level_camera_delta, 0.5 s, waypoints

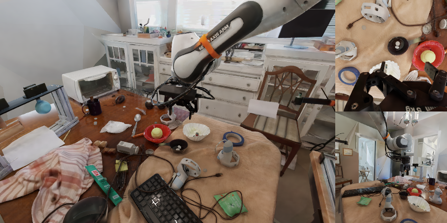R 58 405 614, 0 100 0, -93 0 37, 88. Camera 616, 0 52 85, 100 0 0

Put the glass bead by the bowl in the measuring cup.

done
